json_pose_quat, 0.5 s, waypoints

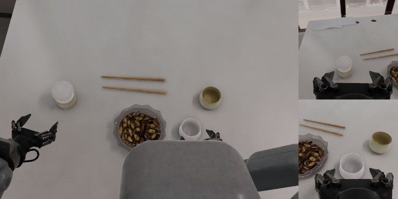R 420 -150 74, 66 19 -72, 27 -96 0, 89. L 416 325 227, 78 -23 -58, -29 -96 -1, 89. Camera -45 6 1373, 42 0 -91, -1 -100 0
{"right": {"position": [0.420, -0.150, 0.074], "rotation": [0.051, -0.920, -0.125, -0.368], "gripper": 0.089}, "left": {"position": [0.416, 0.325, 0.227], "rotation": [0.063, 0.878, -0.132, 0.456], "gripper": 0.089}}

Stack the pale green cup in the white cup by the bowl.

{"right": {"position": [0.498, -0.225, 0.088], "rotation": [0.050, -0.916, -0.124, -0.378]}}
